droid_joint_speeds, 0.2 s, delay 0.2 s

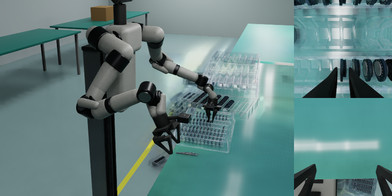R joints 21 36 33 -140 65 89 19, 411 -331 229, 46 1 -89, 1 -100 0, 89. L joints 10 51 4 -91 -30 -10 -71, 410 379 40, 2 -25 -97, -100 -6 -1, 17. Torso joints 709. Base. Camera 744 -1402 830, -36 87 -34, 92 38 0

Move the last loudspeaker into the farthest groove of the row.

[0.00, 0.00, 0.00, 0.00, 0.00, 0.00, 0.00, 0.00, 0.01, 0.12, 0.08, -0.25, 0.07, 0.24, -0.19, 0.79, 0.000, 0.000, 0.000, 0.00]
